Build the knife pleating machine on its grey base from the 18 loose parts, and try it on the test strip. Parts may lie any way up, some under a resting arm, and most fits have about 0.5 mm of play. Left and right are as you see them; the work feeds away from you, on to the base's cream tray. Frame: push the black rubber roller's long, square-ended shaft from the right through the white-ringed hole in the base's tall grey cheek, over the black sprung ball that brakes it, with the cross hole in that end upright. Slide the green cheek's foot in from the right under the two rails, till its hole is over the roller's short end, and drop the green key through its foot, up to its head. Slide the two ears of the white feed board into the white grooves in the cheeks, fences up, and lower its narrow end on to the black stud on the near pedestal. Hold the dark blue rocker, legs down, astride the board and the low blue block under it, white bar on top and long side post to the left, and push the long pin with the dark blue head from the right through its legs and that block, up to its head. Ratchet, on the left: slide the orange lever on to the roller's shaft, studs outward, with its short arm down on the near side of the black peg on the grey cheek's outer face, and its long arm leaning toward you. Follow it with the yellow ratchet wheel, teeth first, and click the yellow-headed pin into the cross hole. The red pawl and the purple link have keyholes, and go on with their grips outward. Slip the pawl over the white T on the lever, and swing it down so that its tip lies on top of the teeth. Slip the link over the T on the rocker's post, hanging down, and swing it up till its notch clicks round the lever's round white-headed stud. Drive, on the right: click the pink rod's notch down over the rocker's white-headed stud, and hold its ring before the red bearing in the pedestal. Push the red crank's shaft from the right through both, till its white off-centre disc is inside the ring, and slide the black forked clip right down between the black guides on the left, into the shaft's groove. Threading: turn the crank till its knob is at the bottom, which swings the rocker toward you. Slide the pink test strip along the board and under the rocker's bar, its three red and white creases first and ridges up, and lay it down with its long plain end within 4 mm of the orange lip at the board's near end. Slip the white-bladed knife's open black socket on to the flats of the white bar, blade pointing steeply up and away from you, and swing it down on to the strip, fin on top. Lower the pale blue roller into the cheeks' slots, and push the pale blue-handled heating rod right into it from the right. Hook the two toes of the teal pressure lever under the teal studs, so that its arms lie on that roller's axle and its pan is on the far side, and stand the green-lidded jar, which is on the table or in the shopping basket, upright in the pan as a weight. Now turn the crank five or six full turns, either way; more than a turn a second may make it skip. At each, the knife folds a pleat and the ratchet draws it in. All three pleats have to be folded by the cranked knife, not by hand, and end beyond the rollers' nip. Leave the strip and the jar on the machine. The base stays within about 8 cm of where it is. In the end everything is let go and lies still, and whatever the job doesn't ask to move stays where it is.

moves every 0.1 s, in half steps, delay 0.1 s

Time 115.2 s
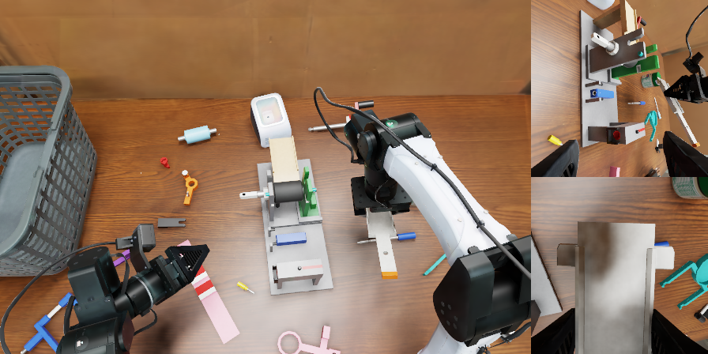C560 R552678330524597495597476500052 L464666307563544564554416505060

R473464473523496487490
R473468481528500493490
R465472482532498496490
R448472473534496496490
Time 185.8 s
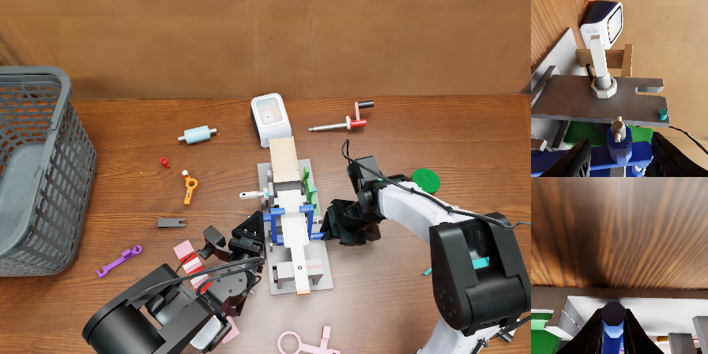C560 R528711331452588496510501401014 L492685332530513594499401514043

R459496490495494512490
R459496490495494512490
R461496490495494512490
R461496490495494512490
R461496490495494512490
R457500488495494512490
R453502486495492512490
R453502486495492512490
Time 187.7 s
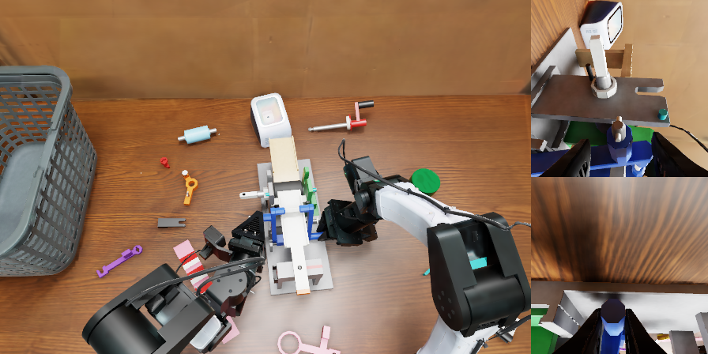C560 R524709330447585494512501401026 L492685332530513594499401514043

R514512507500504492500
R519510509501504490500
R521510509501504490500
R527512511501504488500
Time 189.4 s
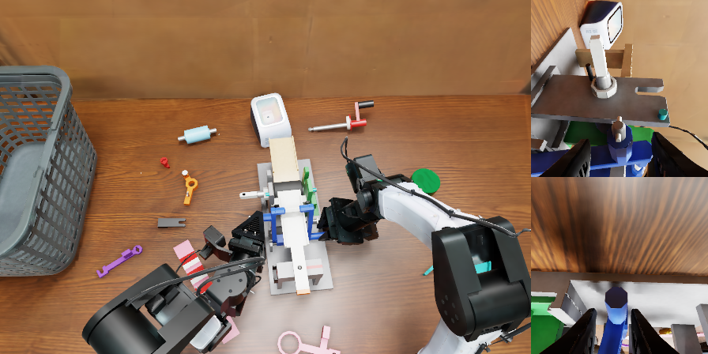C560 R527709331451587497509502400026 L492685332530513594499401514043

R502506502
R498502502
R496498502
R496496502
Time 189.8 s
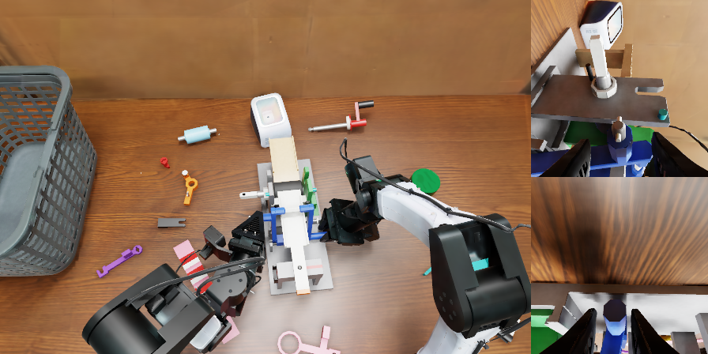C560 R528710331453588497509501400026 L492685332530513594499401514043

R496498500
R496498500
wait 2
R508482500 L480500493500500500511
R518464501 L461500486500500500511
R526448505 L445502479500500502505
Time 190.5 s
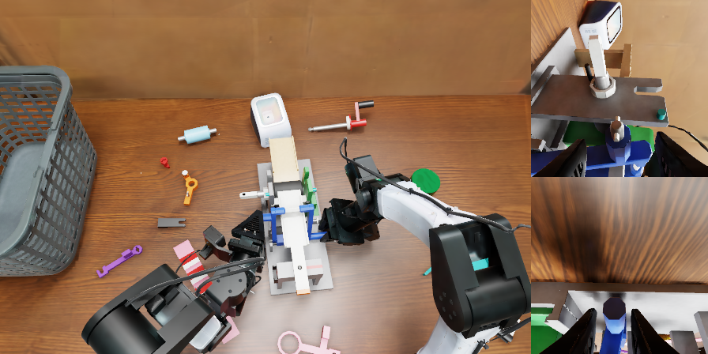C560 R529709330453588494510499400026 L491684332530512595498401513054

R529436512506500504500 L437508475
R526432509524492505500 L448514493491508519500
R524436505540482506500 L458520510486516531500
R525442489546476506500 L467510522488524539500
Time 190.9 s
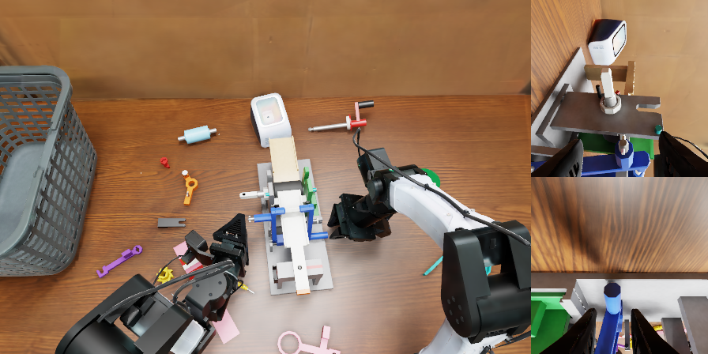C560 R533701332453588500512506401026 L480687331528520594504402520054

R529456476544472504500 L479504527490532541500
R530464470542470504500 L486498533492536542500
R528466470544470504500 L488494535494536542500
R527464473544468504500 L486494535494536542500
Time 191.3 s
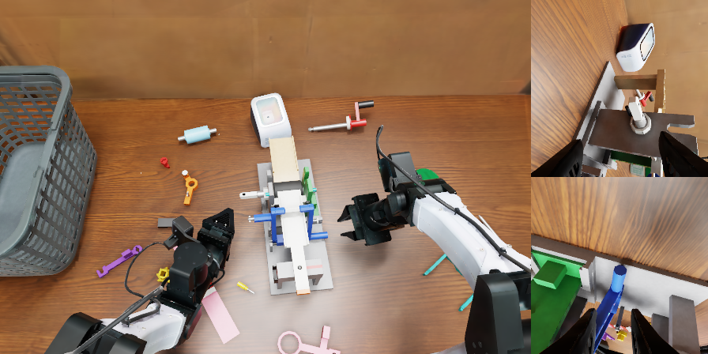C560 R539694330451586514524529407026 L473691336532539587526409531054

R524462471544468504500 L482496535494536542500
R523462473546468504500 L478494537496536544500
R522464471546466504500 L478496537496536544500
R520464471546466504500 L474500539494536546500
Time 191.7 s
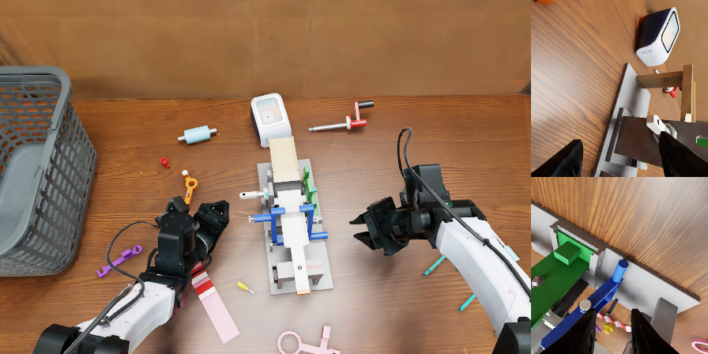C560 R544688327448581526536549420026 L469691341534554577549420534054

R518464471546466504500 L472510540490534547500
R516464471548464503500 L468514540490532547500
R516464471548464503500 L466514542490532547500
R516466469548464503500 L462514542490530547500
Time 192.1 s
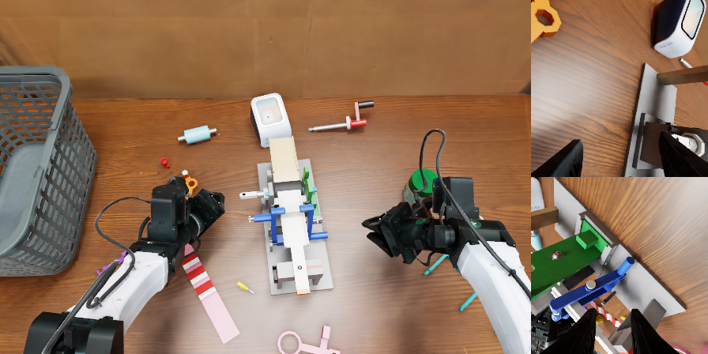C560 R549682325443574537546565440026 L464693346531568566570436533054

R514464467548462503500 L458516542490530547500
R510464467548462505500 L454518543491528549500
R508462470550462505500 L450520543489528549500
R508460470552462505500 L448522543487526551500
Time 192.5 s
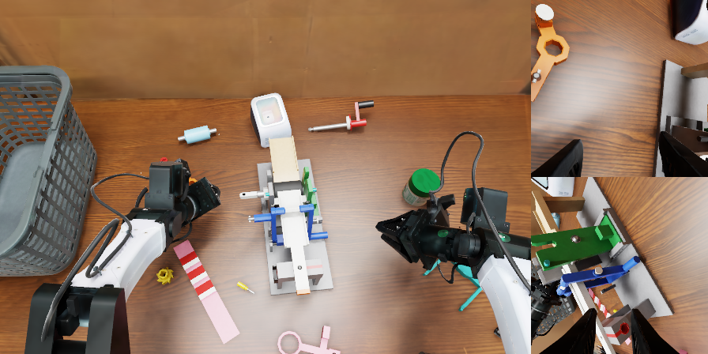C560 R554676321437565542552576461026 L460695352526580555585455526054

R508458472554462505500 L446522545487526551500
R501464482546470504500 L456520532492518538500
R504460492548472501500 L455520528494516534500
R506460492544474504500 L457522522490514533500
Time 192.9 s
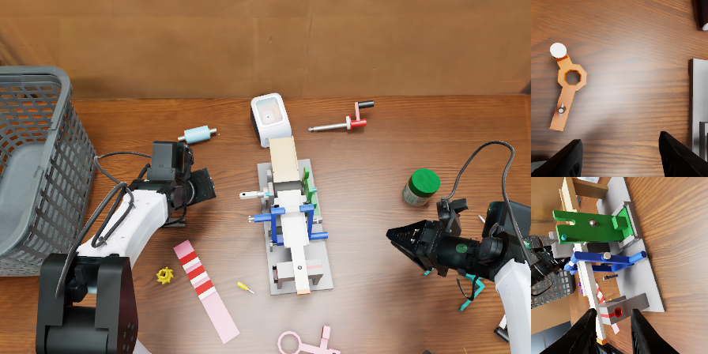C560 R557673317430556544555582482026 L456696357516586548595473517054

R510460495542476502500 L457522526488514533500
R504466502538482500500 L465518520491510526500
R500474506530488500500 L467518518493508522500
R498480504520494503500 L469518514493508520500
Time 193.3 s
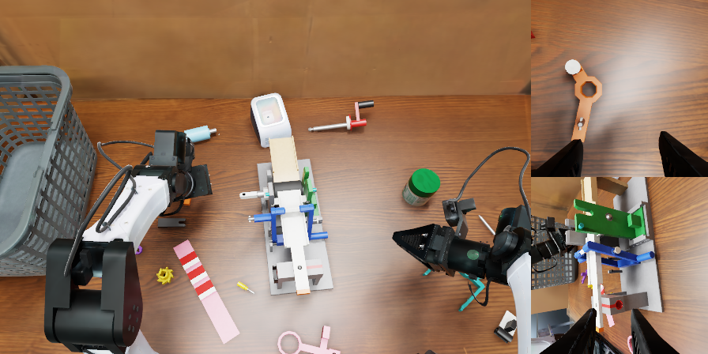C560 R558670316426551544556583498026 L453696360509590544598485512054

R498482504512498503500 L469522516491508521500
R498484504510500503500 L469522514491508523500
R498486504508500506500 L469522516491508523500
R498488502506500504500 L471520514491506521500
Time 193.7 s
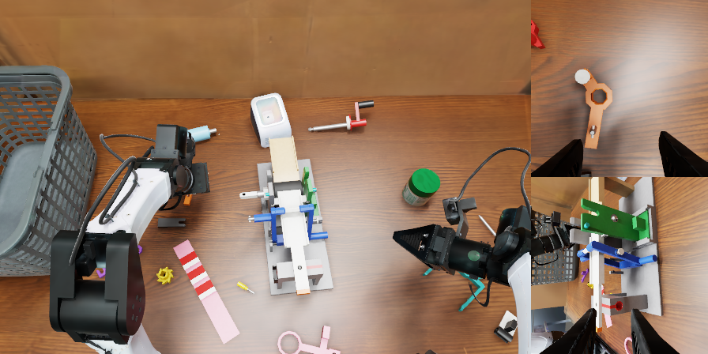C560 R558669316425549545555583502026 L451697362503591541599493508054

R498490502 L476518509493504514500
R500494502 L480518505495502510500
R500496500 L484516503494502506500
L486518501494500506500
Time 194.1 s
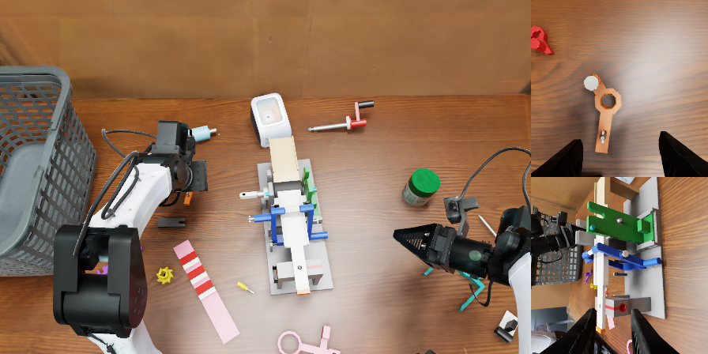C560 R558668316424547546554584503026 L449698363500592540600497506054

L486518501496500506500
L486518501496500504500
L488516501
L490508503
